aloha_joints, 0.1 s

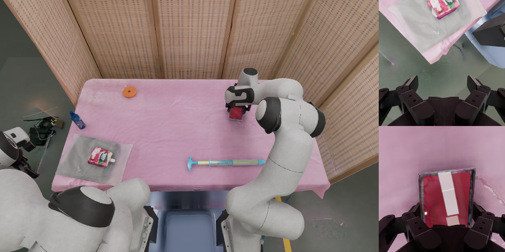R joints -19 42 19 -104 -18 140 -27, 637 -266 11, -4 2 -100, -14 -99 -1, 77. L joints 31 -34 35 -146 21 116 48, 132 616 291, 0 0 -100, -65 -76 0, 85. Camera -147 2 1131, 51 1 -86, 4 -100 2
[0.546, -0.596, 0.617, -2.553, 0.371, 2.023, 0.830, 1.00, -0.339, 0.733, 0.326, -1.809, -0.321, 2.452, -0.477, 0.91]

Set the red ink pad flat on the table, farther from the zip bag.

[0.546, -0.596, 0.617, -2.553, 0.371, 2.023, 0.830, 1.00, -0.322, 0.739, 0.313, -1.800, -0.347, 2.482, -0.467, 0.44]
